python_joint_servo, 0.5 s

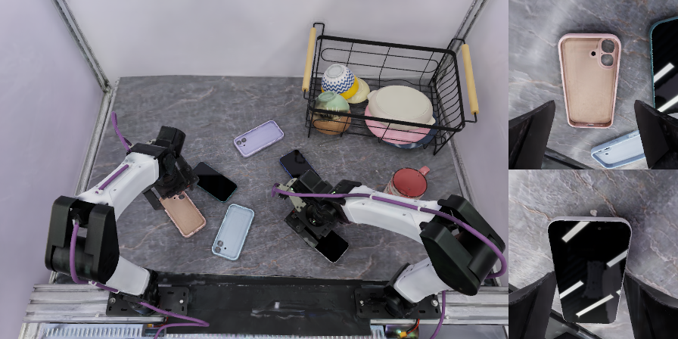R joints 46 85 46 -35 1 -1, 178 -120 38, 19 18 -96, 74 -67 2, 72. L joints -13 85 54 -47 -14 -50, 268 259 74, 25 19 -95, 63 -78 1, 85. Camera -168 12 973, 50 3 -87, 1 -100 -3
right.servo_j([0.801, 1.490, 0.795, -0.606, 0.020, -0.023])
right.gripper.move(0.072)
left.servo_j([-0.224, 1.489, 0.949, -0.812, -0.249, -0.874])
left.gripper.move(0.085)

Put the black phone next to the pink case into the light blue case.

right.servo_j([0.879, 1.585, 0.998, -0.716, -0.099, -0.388])
right.gripper.move(0.058)
left.servo_j([-0.224, 1.481, 0.981, -0.878, -0.243, -0.875])
